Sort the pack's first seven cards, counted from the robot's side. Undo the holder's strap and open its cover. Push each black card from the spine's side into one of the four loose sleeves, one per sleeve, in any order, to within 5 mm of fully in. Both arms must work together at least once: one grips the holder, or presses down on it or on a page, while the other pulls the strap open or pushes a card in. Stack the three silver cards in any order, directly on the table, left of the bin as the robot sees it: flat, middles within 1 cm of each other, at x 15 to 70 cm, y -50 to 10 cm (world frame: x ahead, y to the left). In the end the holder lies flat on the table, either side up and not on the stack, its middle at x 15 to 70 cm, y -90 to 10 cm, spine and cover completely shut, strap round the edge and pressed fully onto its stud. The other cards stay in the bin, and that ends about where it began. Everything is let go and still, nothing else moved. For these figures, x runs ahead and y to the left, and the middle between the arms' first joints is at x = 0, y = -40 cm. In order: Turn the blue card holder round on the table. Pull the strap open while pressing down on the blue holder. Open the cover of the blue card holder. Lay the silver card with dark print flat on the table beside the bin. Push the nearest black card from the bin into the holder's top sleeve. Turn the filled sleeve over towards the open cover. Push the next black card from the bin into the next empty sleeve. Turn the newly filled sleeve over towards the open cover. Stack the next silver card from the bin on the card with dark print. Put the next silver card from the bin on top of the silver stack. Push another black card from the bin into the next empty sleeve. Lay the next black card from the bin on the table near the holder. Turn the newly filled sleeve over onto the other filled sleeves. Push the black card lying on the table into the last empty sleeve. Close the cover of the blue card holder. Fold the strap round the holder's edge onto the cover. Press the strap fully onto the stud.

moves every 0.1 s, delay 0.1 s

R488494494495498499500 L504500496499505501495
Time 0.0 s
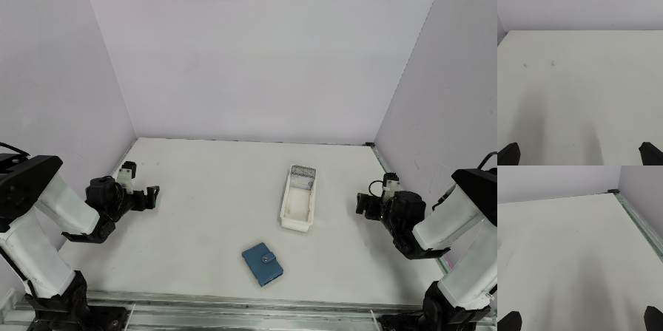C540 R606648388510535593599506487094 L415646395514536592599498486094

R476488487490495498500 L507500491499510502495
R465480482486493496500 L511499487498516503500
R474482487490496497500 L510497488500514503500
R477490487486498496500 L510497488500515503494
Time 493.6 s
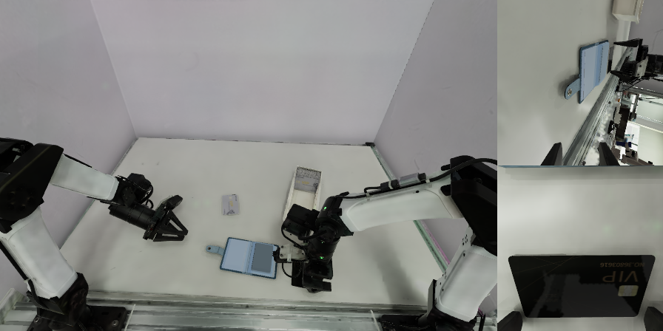C540 R546665331500600500519500598093 L457650350587547485547412492029

R501501500500501500493
R501501500500501500494
hold
hold
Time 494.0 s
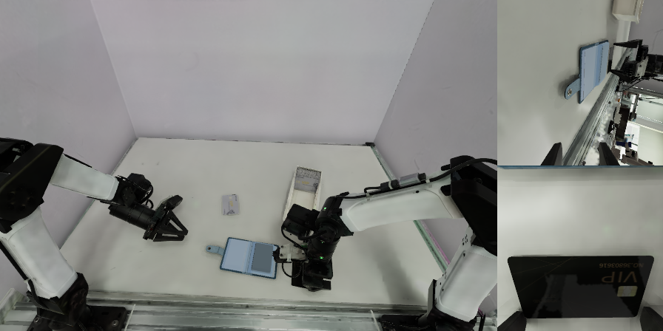C540 R546665331500600500519500598085 L457650350587547485547412492029

hold
R501501499500500500490
R501501499500500500490
R501501499500500500493
R501501500500501500493
R501501500500501500493
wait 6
R501495499
R501491499
R501485499
R500479500
R487472504500500498490
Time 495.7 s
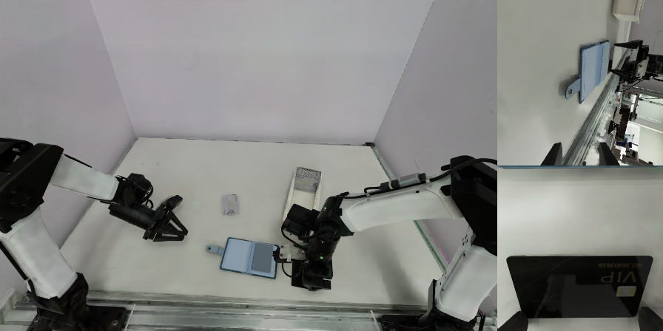C540 R546665330501600499519500598084 L457650350587547485547412492029

R473466510500500496490
R464465514501500496504
R461476512499500493500
R467485507497501488500
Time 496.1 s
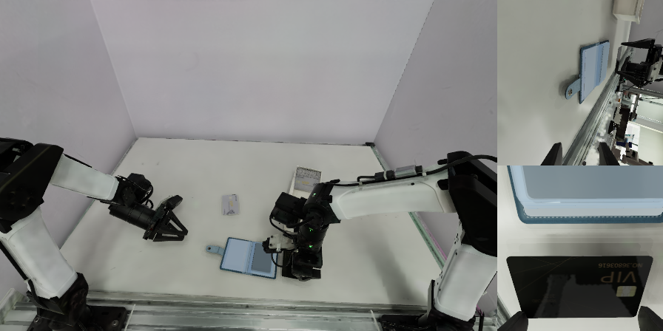C540 R536657335502600500518500598084 L457650350587547485547412492029

R472488506497501488490
R469489507498501488490
R473488506499501489504
R474489506499502489500
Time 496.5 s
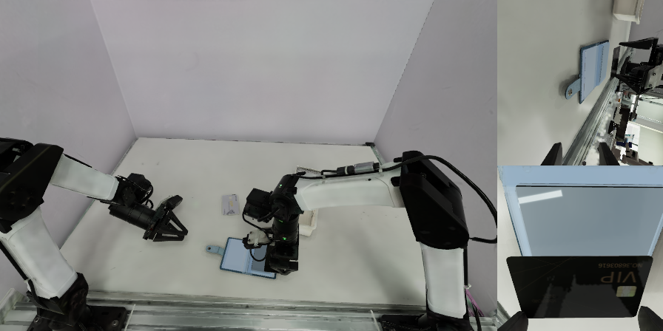C540 R523657339512599497517501599084 L457650350587547485547412492029

R485490502499502491500
R491491500499502492490
R494490499499501492490
R489490501500501494504
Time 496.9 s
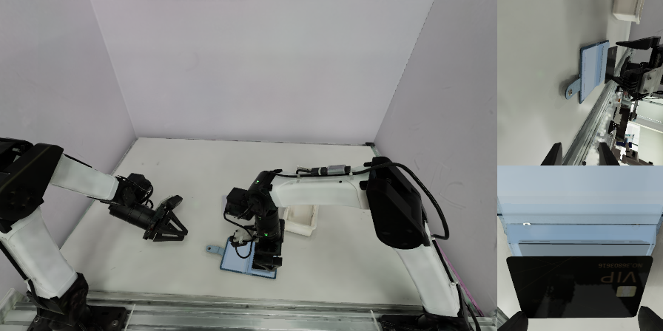C540 R519657340518598496518501598084 L457650350587547485547412492029

R488491501500501495500
R492492499500501495500
R494491499500501495490
R497490499500501496490
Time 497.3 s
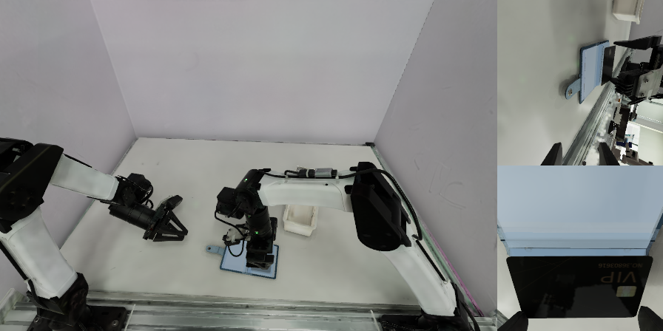C540 R514658341520598495517501598084 L457650350587548485547412492029

R499493498500501496504
R502496497500501497500
R501497497
R500496498501501498490
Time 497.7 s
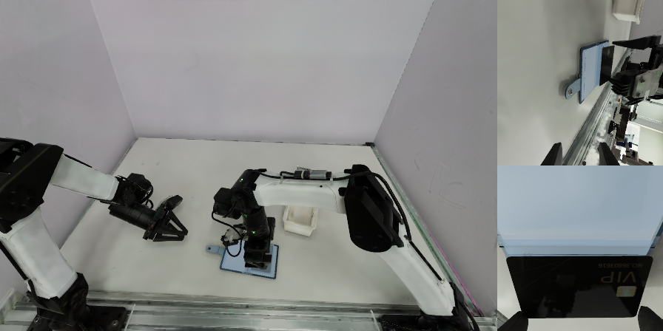C540 R514659342522597495518501598084 L457650350587548485547412492029

R500496498
R500496498501500499504
R500495498
R500494498
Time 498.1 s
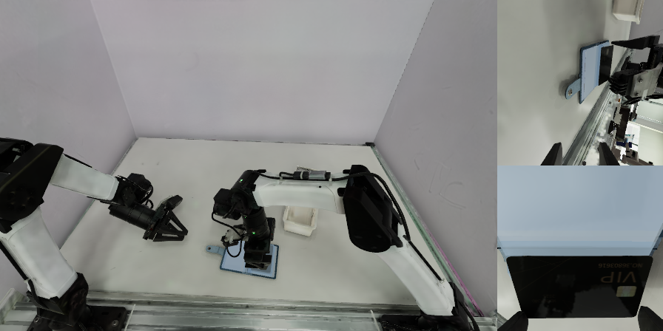C540 R514659341523597495518501598084 L457650350587548485547412492029

R500494498501500499490
R500494498
R500494498501501499504
R499494499
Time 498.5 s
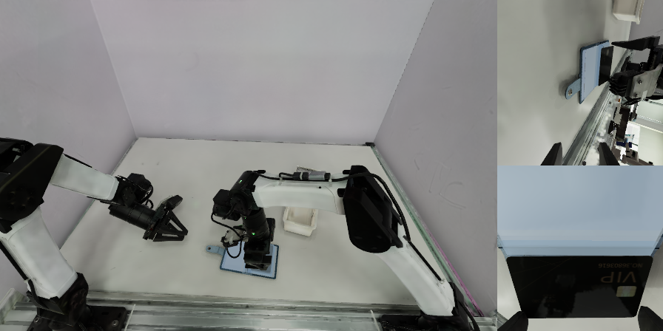C540 R514659341524597495517501599084 L457650350587548485547412492029

R499495500
R499497501500500501490
hold
R500499500500500500504
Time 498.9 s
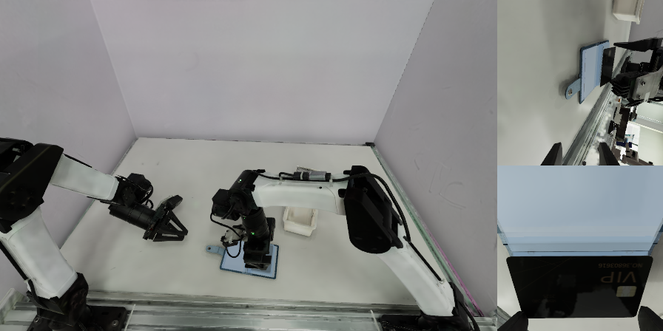C540 R514658341524597495518500598084 L457650350587548485547412492029

hold
R497498501
R494498502500500499490
R494499502
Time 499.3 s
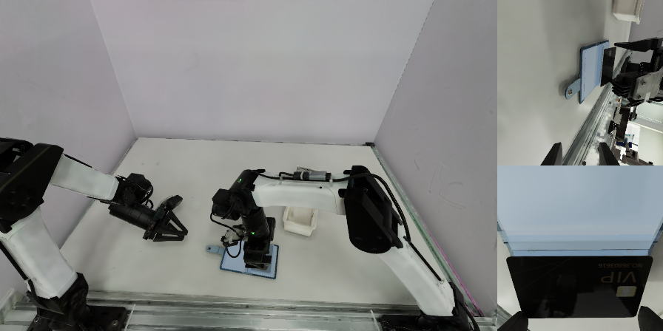C540 R513656342523597496518500598084 L457650350587548485547412492029

R498504500499500498504
R504509498499500497500
R504511498
R502512498499500498490
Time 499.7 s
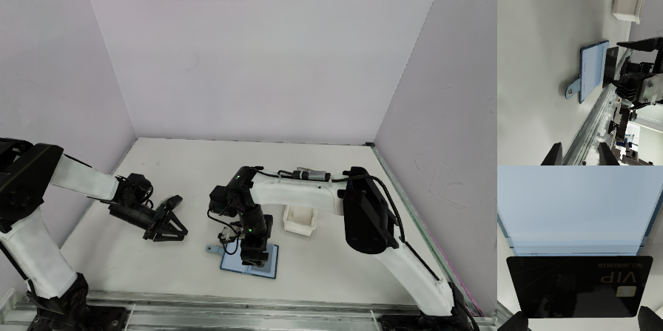C540 R512656342523597496518500598084 L457650350587548485547412492029

R503514498
R503515498499500498504
R503516498
R503516498
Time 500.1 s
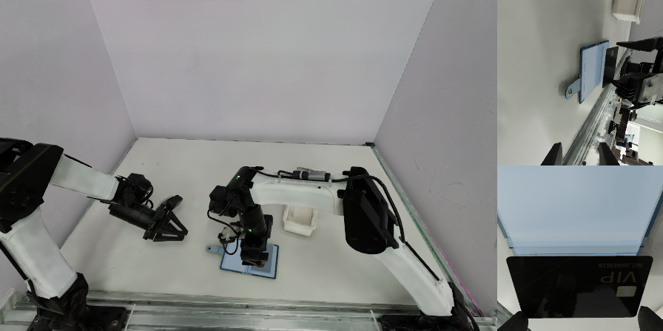C540 R512656342523597496518500598084 L457650350587548485547412492029

R502515498499500498490
R502514498
R502514498499500498504
R502513498
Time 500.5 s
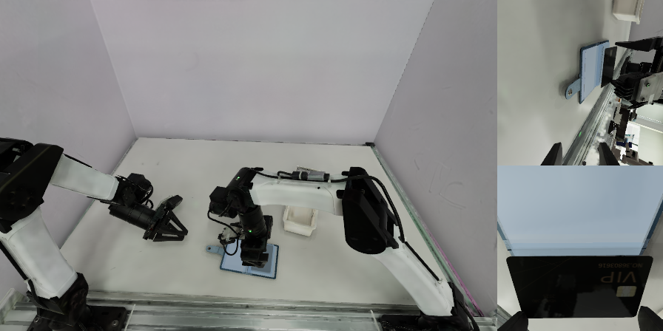C540 R512657342523597496518500598084 L457650350587548485547412492029

R502513498
R502511498499500498490
R502508498
R500503499500500500504
